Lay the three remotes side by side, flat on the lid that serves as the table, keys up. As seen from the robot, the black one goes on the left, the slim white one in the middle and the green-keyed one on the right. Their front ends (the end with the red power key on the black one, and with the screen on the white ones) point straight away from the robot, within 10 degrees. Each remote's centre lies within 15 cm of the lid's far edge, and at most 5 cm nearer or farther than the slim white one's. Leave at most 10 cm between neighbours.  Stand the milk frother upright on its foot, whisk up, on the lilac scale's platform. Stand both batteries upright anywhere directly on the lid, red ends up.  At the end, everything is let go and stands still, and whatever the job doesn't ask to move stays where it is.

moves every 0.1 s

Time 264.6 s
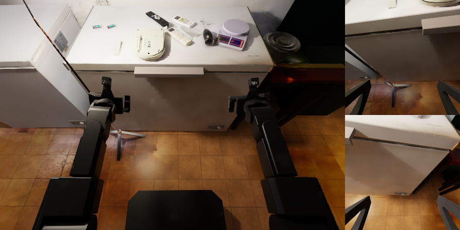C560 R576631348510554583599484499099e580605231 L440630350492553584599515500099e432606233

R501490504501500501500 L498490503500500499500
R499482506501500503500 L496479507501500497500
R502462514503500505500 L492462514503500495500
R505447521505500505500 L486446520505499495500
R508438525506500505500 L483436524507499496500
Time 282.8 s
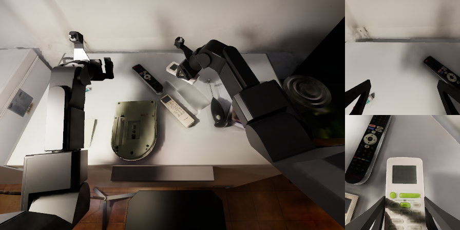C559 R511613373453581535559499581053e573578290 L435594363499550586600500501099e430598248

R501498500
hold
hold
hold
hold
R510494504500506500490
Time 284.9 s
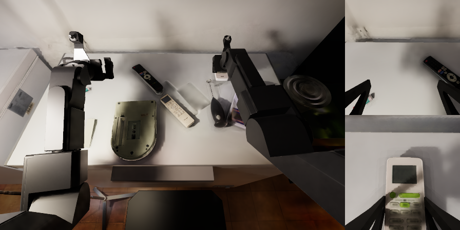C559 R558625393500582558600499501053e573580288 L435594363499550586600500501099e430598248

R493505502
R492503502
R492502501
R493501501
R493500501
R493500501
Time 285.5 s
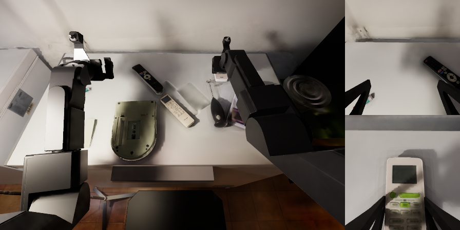C559 R557626393500582558600499501053e573579289 L435594363499550586600500501099e430598248

R493500501500499500530
R495500501500499500530
R497501500500500500521
R500502499
R499503498
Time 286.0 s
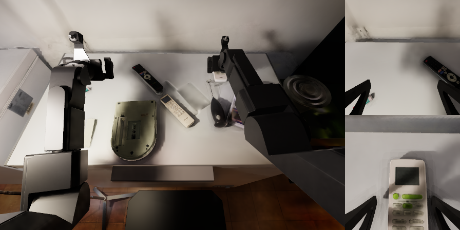C559 R556626393499581558600499502081e572579289 L435594363499550586600500501099e430598248

R499502499
R500502499
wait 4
R500493498
R500485496
R500471498
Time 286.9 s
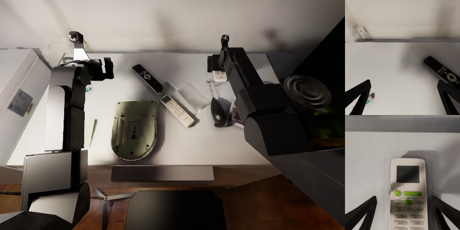C559 R555623392499583556600499502081e572580288 L435594363499550586600500501099e430598248

R501466497
R498468490502498499500
R493472483500495499500
R484483468498491498500
R477491458496487497500
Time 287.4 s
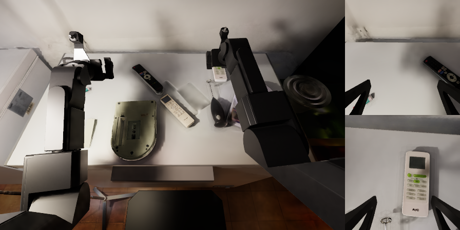C559 R549613382495586551599499511081e572585282 L435594363499550586600500501099e430598248

R470495450495484496495
R469494449495484496495
R468490451495484497495
R467490451495484497500
R465491450495484497500
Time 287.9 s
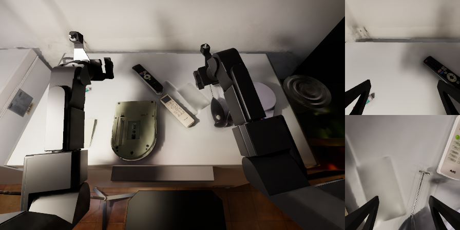C559 R534613356490593535593496538074e574591272 L435594363499550586600500501099e430598248

R464493448494483498500e545483508
R461494448494483498500e566461531
R482494451497481488500
R482492461499483492494
R470496462497484497494e507476524
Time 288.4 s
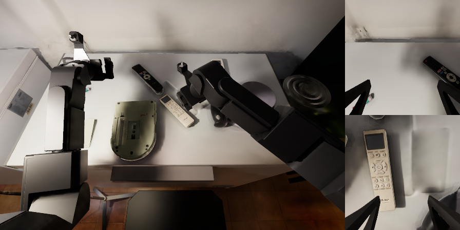C559 R517613332486597520580500559070e590579282 L435594363499550586600500501099e430598248

R478510471497489499500e502485516
R492517487500493498500
R504517496
R506517498498500497500
R506512497e505490507
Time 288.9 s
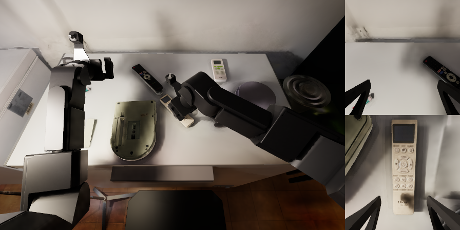C559 R511618326485597517576501565068e589577285 L435594363499550586600500501099e430598248

R504508496e505490507
R507502501501498497500
R507498505
R507499503
R507500502
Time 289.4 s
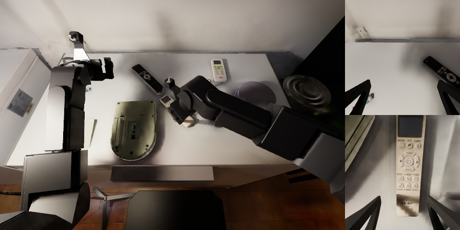C559 R512620325486598516575500566068e590575287 L435594363499550586600500501099e430598248

R505499502
R502499501
hold
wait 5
R501505500500501500500
R502511500500502500500
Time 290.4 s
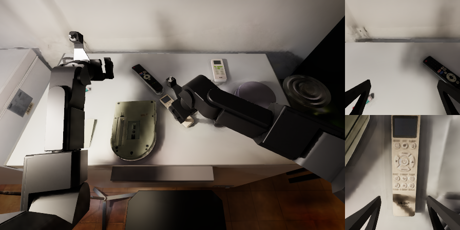C559 R512620327486597517575499566068e590575287 L435594363499550586600500501099e430598248

R502517499
R501520498e500495504
R500519494e500493507
R503512496
R503502503
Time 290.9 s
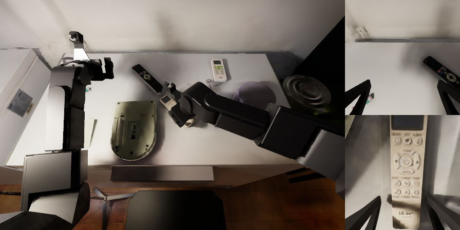C559 R512626326486598517575499566068e590574288 L435594363499550586600500501099e430598248

R502501502
R501502501499501500460
R501502501499501500460
R501501500499501500473
R500501499500500500488
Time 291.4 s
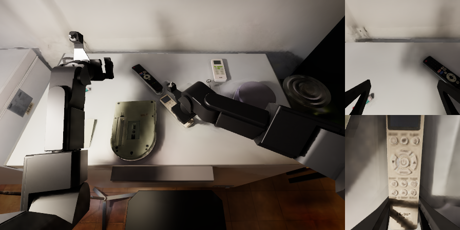C559 R513626326487598516576499565038e590573288 L435594363499550586600500501099e430598248

R500501499500500500489
R500501499500500500489
R500498500
R500495500
R500486499e503487510
R499477500e505481514
R498468503503497500490
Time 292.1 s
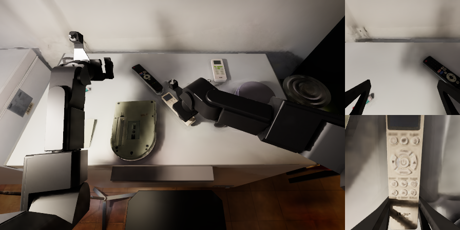C559 R514622327488598516577499563038e591569291 L435594363499550586600500501099e430598248

R494467499501498502490
R494474497501498502490
R495478499502498502490e503478514
R497484501e503480513
R499488502504497499490
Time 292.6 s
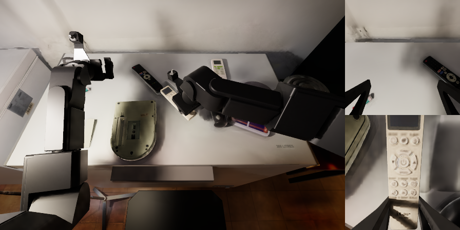C559 R514613327488598516577499564038e593562296 L435594363499550586600500501099e430598248

R496495497
R496498495
R496498495
R496498495
R497499496
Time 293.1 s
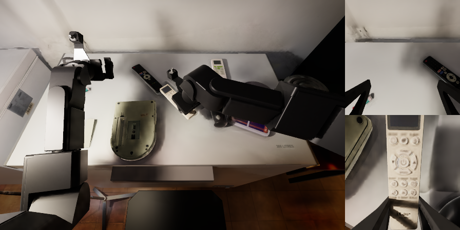C559 R513612327487598517577499564038e593562296 L435594363499550586600500501099e430598248

R498500497
R499500498
hold
hold
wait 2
R504500511500504500490
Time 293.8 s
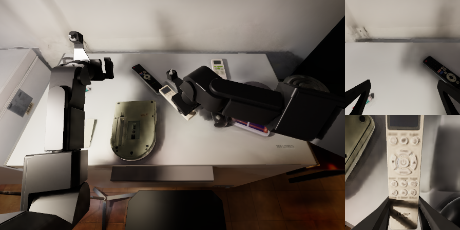C559 R513612327486598517576500564038e593562297 L435594363499550586600500501099e430598248

R508500522499507500490
R516500541499514500490
R523500556500520499490e496481514
R525497566501522499490e491477518
R525494572503521497490
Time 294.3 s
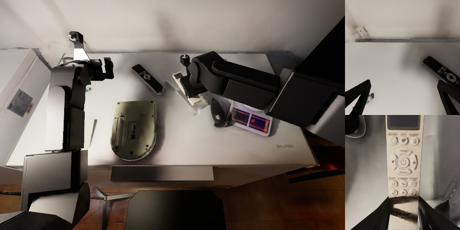C559 R521614344490598518589500546038e592557299 L435594363499550586600500501099e430598248

R524500566500522499490
R526501565499523499490
R528497566500523499490
R527495566500522499490
R520509547499517500490
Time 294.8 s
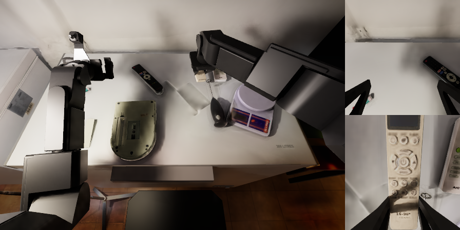C559 R531615373498598521599500514038e581552306 L435594363499550586600500501099e430598248

R515523530499512500490
R510528512498507500490
R507526502497505499490
R503517499498503500490
R500510499
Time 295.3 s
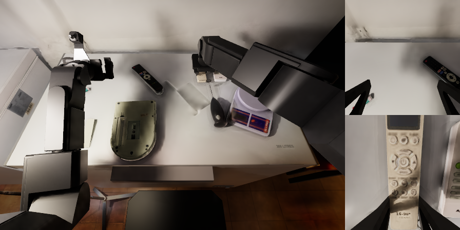C559 R535625381501598521600498504038e571552308 L435594363499550586600500501099e430598248

R499505500
R498504500
R497503500
R497502499
R497501500
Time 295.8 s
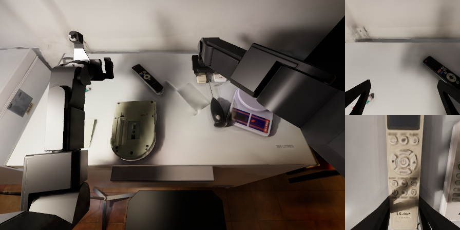C559 R535626381501598521600498504038e570553308 L435594363499550586600500501099e430598248

R497501500
R498501500499501501531
R499500500499500501531
R500499500500500500521
hold
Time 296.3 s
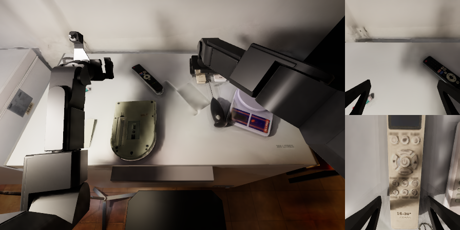C559 R534626381500598520600500503067e570553308 L435594363499550586600500501099e430598248

hold
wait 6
R500491500
R500483499
R499474499
R505467501
